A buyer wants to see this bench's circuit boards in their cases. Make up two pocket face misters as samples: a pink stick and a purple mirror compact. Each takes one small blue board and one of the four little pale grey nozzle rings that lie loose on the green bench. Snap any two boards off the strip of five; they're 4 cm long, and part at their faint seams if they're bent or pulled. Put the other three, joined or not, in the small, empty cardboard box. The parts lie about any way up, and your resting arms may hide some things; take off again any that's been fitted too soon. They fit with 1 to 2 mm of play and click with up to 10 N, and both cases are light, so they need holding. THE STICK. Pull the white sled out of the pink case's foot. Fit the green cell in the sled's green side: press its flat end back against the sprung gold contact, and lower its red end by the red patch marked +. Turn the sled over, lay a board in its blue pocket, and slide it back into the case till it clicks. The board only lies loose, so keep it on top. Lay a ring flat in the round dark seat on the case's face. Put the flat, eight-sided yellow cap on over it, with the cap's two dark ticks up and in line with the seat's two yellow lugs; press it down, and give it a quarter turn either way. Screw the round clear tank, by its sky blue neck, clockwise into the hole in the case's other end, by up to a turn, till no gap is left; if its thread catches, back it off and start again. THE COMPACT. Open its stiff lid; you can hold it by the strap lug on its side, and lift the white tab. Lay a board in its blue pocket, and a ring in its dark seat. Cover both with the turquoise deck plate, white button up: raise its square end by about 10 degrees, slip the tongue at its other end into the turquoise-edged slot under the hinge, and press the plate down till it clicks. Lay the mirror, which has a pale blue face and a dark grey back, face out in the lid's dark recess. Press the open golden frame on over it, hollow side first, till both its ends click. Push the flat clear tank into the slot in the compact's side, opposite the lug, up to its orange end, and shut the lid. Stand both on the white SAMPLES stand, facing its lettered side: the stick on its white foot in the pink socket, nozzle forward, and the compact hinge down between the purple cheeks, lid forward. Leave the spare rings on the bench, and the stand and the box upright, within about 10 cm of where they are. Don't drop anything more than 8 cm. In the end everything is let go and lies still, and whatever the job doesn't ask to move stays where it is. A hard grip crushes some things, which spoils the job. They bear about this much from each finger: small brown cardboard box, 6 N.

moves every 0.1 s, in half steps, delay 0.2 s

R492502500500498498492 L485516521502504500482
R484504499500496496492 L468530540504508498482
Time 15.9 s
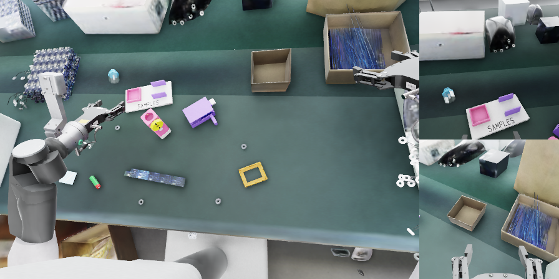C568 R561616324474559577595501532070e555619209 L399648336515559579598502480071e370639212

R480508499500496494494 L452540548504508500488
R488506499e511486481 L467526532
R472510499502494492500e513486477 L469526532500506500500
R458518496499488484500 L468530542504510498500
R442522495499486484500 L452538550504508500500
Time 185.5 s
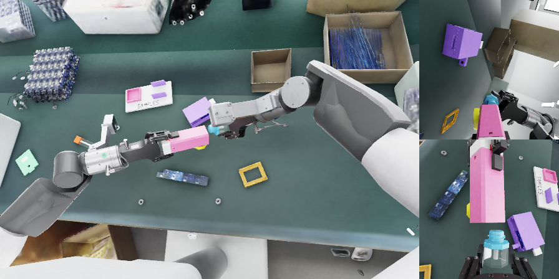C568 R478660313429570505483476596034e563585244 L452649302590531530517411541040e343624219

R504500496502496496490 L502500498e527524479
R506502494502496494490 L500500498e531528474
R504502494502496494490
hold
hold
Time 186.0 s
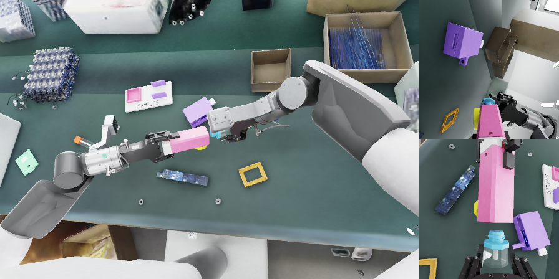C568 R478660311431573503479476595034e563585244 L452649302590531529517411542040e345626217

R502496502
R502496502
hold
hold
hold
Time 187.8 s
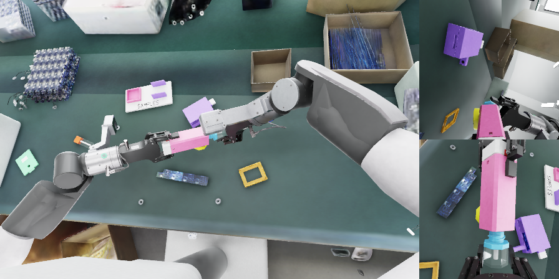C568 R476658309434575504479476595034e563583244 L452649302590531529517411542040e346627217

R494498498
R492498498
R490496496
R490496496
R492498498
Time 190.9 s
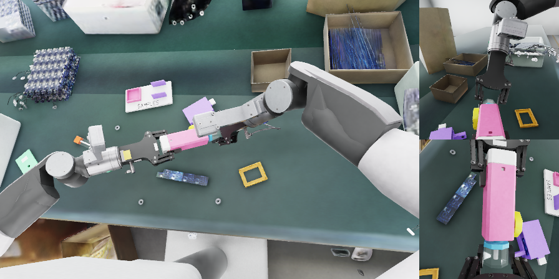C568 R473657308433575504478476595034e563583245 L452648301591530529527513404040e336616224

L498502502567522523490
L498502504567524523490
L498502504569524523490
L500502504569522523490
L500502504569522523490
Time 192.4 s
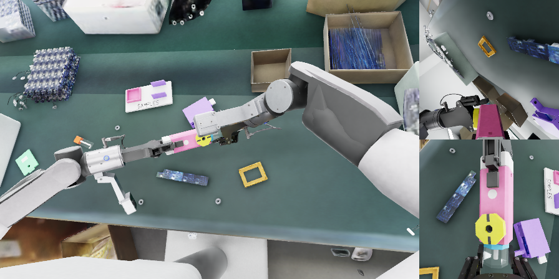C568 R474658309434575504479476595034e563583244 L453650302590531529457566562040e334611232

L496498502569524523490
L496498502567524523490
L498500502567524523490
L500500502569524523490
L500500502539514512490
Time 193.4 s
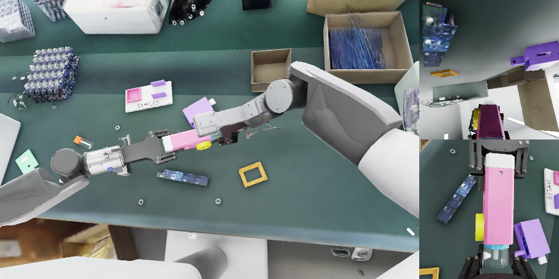C568 R473657309434575504479476595034e563583245 L453649302590532529474487596040e332607236

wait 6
R500500500492498496490
R500500500484496495490
R498498502482494495490
R498500502482494495490
R498500504484494495490
R498498504482494493490
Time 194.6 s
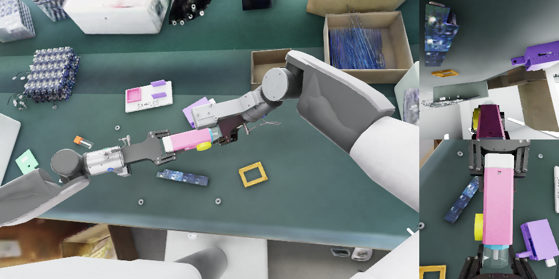C568 R474658308436577493475487596034e560583249 L453649301590532529474487596040e332607236

R498498502482494493490
R498498502482494495490
R498500502482496495490
R498500502482496493490
R498498502482494493490e464480540
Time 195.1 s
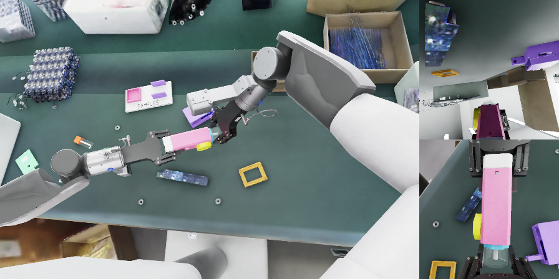C568 R474657308441578477469505595034e553583258 L453649301590532529474487596040e332607236

R498498502482494495490e460478540
R498498504482494493490
R498498504482494493490 L498500504
R500500500500500500490
R500500500500500500490
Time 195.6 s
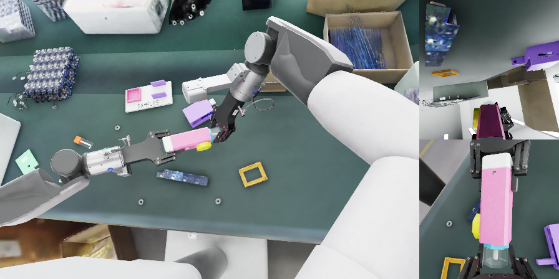C568 R473658307447575459464523590035e545580267 L453650301590532529474488596040e332607236

hold
hold
hold
Re504516496
L500500502500500500521
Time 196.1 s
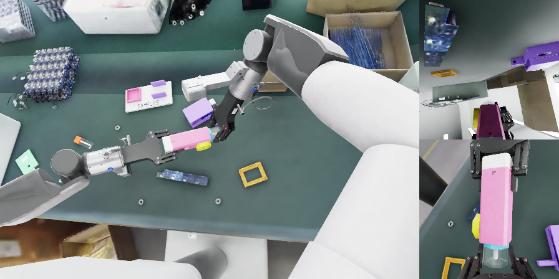C568 R473658308447575460464523590035e542576269 L453650301590532529473487596040e332607236

Re498494502 L500500502500500500521
Re496488504 L498500500500500500516
R506500506
R502500504
hold
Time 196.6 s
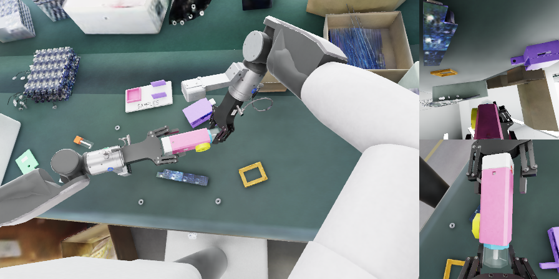C568 R473657307447574459463524590035e542576269 L453649302590531529473487596059e332607236

hold
hold
hold
L490498496
Re492480506 L482494495e482466505
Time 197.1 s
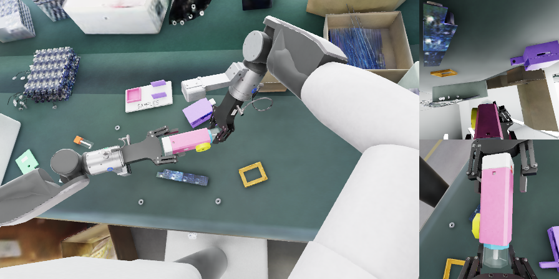C568 R473658307447574459464524590035e542576269 L453649302590531529473487596059e331606236

Re490476508 L467488488e474450499
R504500502 L455484484
L447482485502500504500
L445480487
R496502504500504498490e486478509 L458480500505500512500
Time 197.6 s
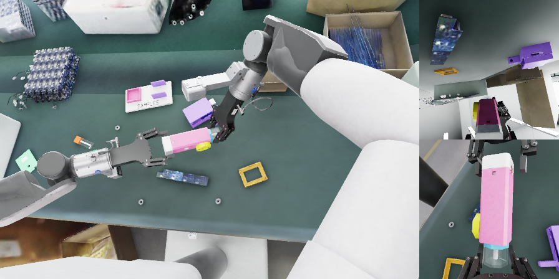C568 R473657307447575459464523590035e541574270 L445647299590531530473487595059e327597234

R493500512500508496490e483474511 L469482516507500520500
R491498528499512488490 L486474535513502525500
R484500541499520484490 L494474548516500531500
R478500549499526484490 L505468556518500533500
R476498549495530484490 L507466556518502533500
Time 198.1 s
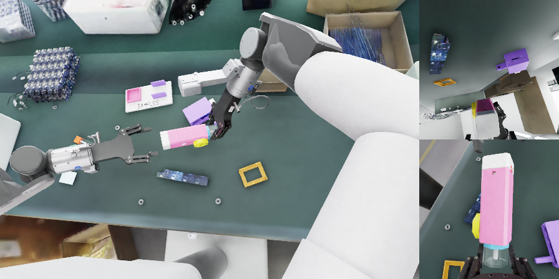C568 R471658311448577463472526592035e538571272 L436643303583545532476478594059e324589233

R478498545491532488490 L507464556518500533500e519498559
R480498539488532493490 L507466556520500533500e519474571
R486502535484534495490 L509474552522502533500
R485504531482534495490 L509482552524500531500
R485502531482534497490 L510498546527498527500
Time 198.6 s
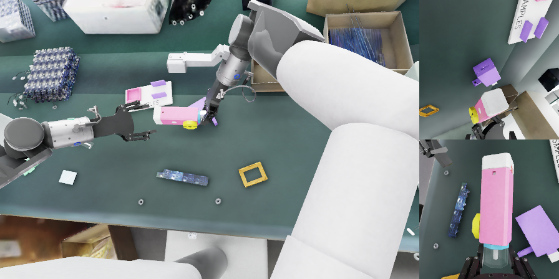C568 R466657322447580471503536593035e532571275 L436638316566564540486458590059e328588246

R485502531482534497490 L512510537531498525500
R487502531482534497490 L515524529533498522500
R485502529484532497490 L517530525533500522500
R485502531484534497490 L517534521533500522500
R485502531482534497490 L515534523533498522500
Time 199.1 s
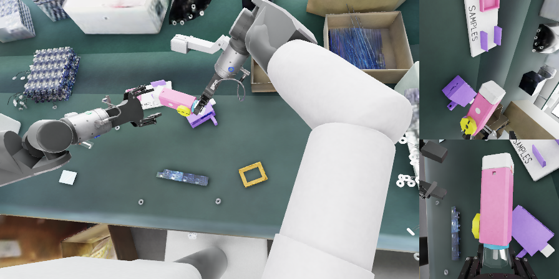C568 R463658330441577475532550580035e527574277 L438640328550563560494433574059e335577261

R485502531482534497490 L517536523533498520500
R485502531482534497490 L519536523533498520500
R487502525486528497490 L515538519529498521500
R491502518490520498490 L515534513523498517500
R491500514492514498490 L511528511519498513500
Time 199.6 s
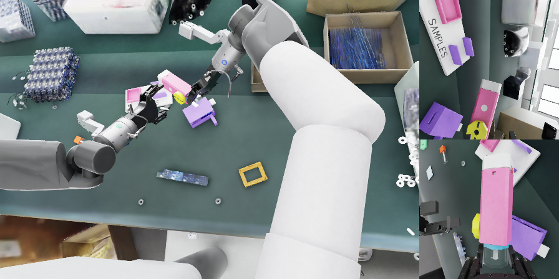C568 R459658337437575481555560557035e522578279 L442646336537548580506413550059e348576275

R496500510496508498490 L506518504510500506500e535496522
R496500506498504500490 L504516504508500506500e535488520
R498500504498504500490 L507508512512500509500
R496500504498504500490 L506510510510500508500
R496500504 L504514504508500506500
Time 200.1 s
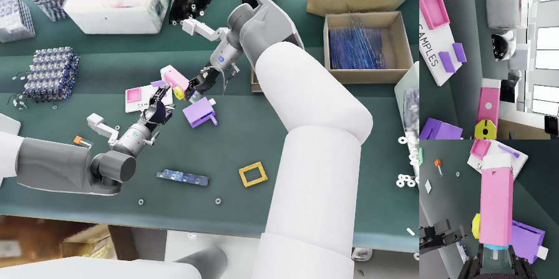C568 R458658340436575483561563548035e520580279 L444651339532539586513408537059e358579281

R498500504498504500490 L502512506510500506500e535496516
L504510502506500504500e535482518
Re496484502 L506504506506502506500
Re494482504 L504504508508500506500
R506500504504498496490 L502504504506500504500
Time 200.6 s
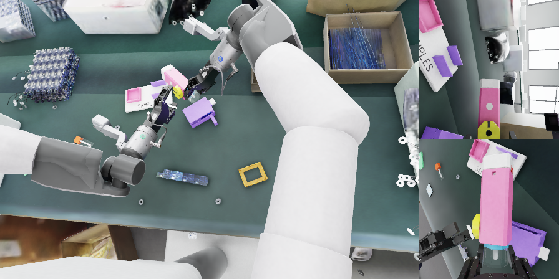C568 R457658340434574484561565545035e520580279 L445653340530534589516406531059e365580284

R498496504 L502506498e520488509
Le516482509
L502496502
hold
hold
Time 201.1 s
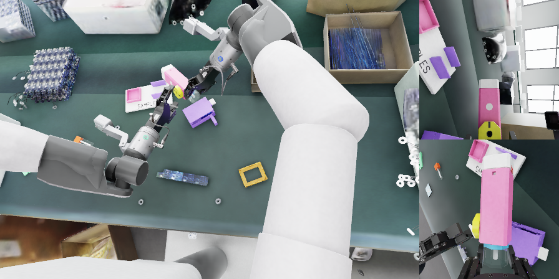C568 R457658341435575484562564546035e519579280 L445654341529532590518406528059e368579285

hold
hold
L502502508
L505504514
L509510528500500502500
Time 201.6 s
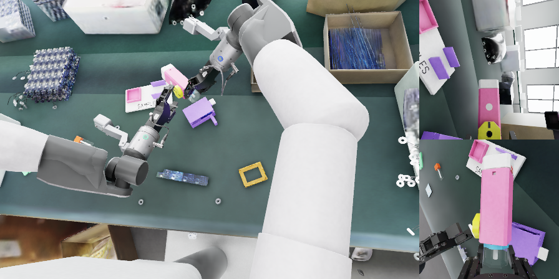C568 R457658341435575484562564546035e519578280 L445654341529532590518406528059e369579285

L512512533e533484510
L509506528502502502500e529484511
L507504524
L505506520
L507504518
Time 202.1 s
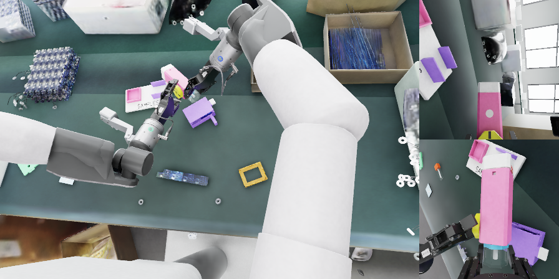C568 R457658341435575484562564546035e519578280 L447656347529532590519406528059e374577287

L507506516
L504504510
L502504508
L504508510
L504506510
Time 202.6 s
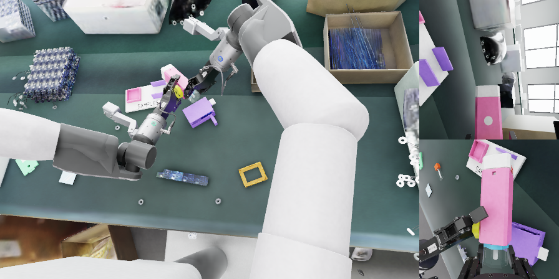C568 R457658341435575484562564546035e519578280 L448657351529532590519406527059e376577288

L502504506
L502504502
hold
hold
hold
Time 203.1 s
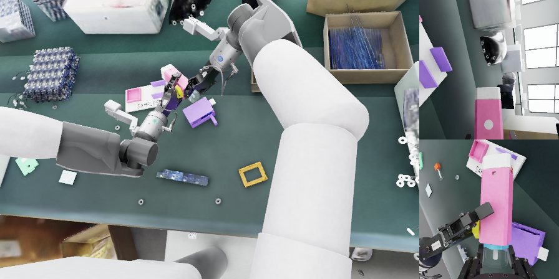C568 R457658341435575484562564546035e519578280 L449658353529532590519406527059e377577288

hold
L500502500500502500470
L500502500500502500470
L498500500500500500480
L500498502500500500488
L500498502500500500488
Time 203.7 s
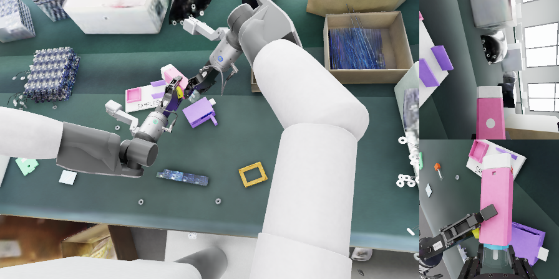C568 R457658341435575484562564546035e519578280 L449659353530532590520406527042e377577288

L500498502500500500488
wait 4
R502500498498500500514
R502500498498500500514
R500502500500500498511
R504504500
hold
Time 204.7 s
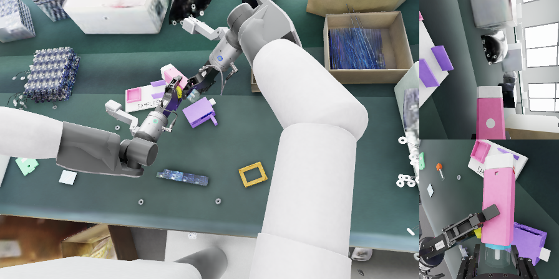C568 R457658341435574484562564546046e519578280 L449659353530532590520406528042e377577288

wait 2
R502498502
R504496502
R512486503
R522478505
R530468509 L498500500
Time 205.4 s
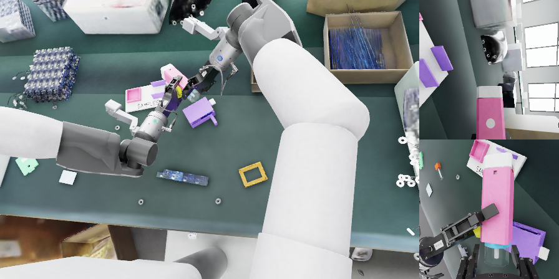C568 R458657341435575484562564546047e519577280 L449658353530532590520406527042e377577288

R536464508502496500500 L498500500500498500490
R534472508508488498500 L486500503496492494490
R528482507514482495500 L476500503491488488490
R516496499516474493500 L462500504489484481490
R510504496518468493500 L454500506487478477490
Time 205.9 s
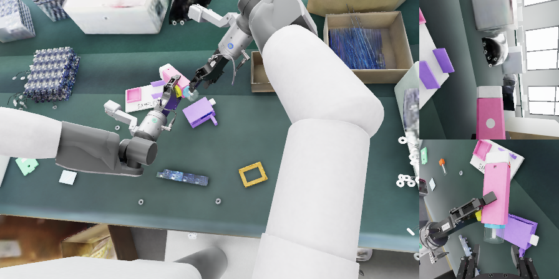C568 R465650342437575482559562552047e520573280 L447658354528533590517406529042e376577287

R506510494520466493500 L448502507485474475490
R508510496520466495500 L450500506485476473490
R506510494518466495500 L446500509483476473490
R506512494520468493500 L444500509483474473490
R506510494520466493500 L446498509485474473490e453512474
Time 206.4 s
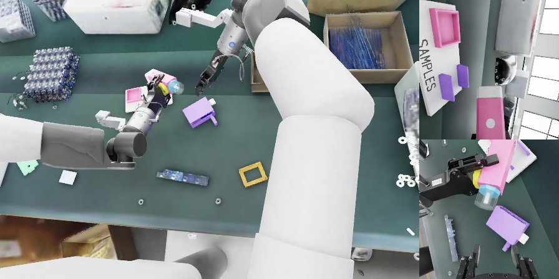C568 R468651341446582479543548576047e518571280 L435658356517540590490410542042e365579284

R506508492518464495500 L448500507485474473490e455512474
R506508492520466495500 L446502507485474473490
R506510492520466493500e514490497 L448500509485476473490
R508508492518466493500e514492497 L450500508485476473490
R500506492518466497500 L450498508487474473490
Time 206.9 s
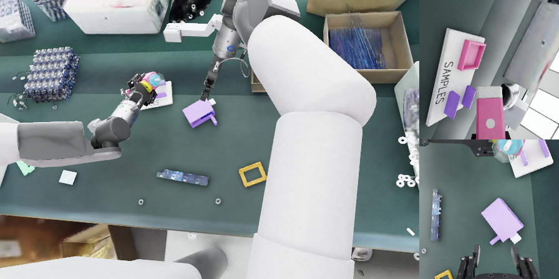C568 R471654339460589480516529594047e518567280 L419658358507550586456424548042e353580278

R504510492520466497500 L458498508491474470490
R506508492520466495500 L464498508495476470490
R508508492518466493500 L470500505499476470490
R506508492518466495500 L474502503503474470490
R508510494518466495500 L478502501503474470490
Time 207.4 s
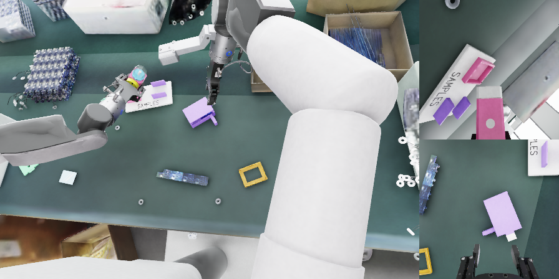C568 R471656338468593484490514599047e520564279 L410658360502555583431441541042e347581273

R508510492518464495500 L480504501503476470490
R504508492516464495500 L480502503502476468490
R502510490514464495500e510504498 L478504501502476468490
R500512492512462495500e508510500 L476502501503476470490
R491514488508462500500 L478502501503476470490
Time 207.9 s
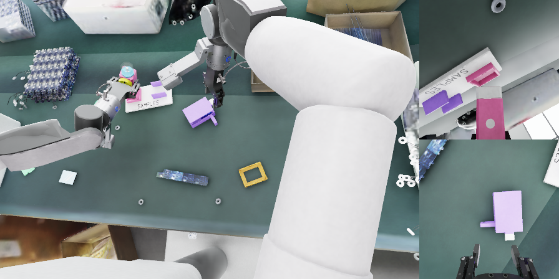C568 R473659336477597490459499591047e521561278 L404658362498553585410462522042e343586269

R494516490508462498500 L478502503503474470490
R494516490508462496500 L478502503503474470490
R495516488510462496500 L482502501503478472490
R496514490510462498500e504506500 L484502501501480476490
R498512490508462498500e506510500 L488502501501486484490
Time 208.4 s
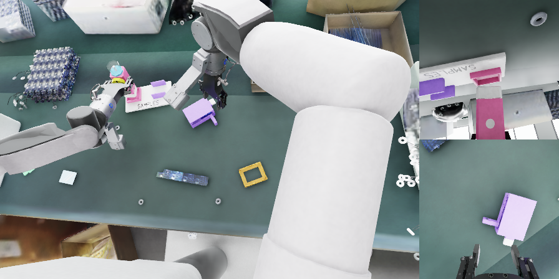C568 R473662335483598493430493571047e521562279 L399657363493551586401488499042e341589265

R493514488508462498500 L492500502501492488490
R493516488508462498500 L496502500500496494490
R495514488508462496500
R498512490510462496500
R494512490510462498500e512512497
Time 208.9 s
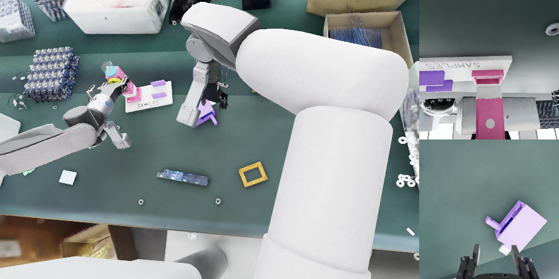C568 R472665333488599497410491543047e522562279 L396658363491551585400499490042e340591264

R496512490510462498500e514516497
R493516486508462500500
R493516484506462498500
R495516486508462496500
R497516488508462496500
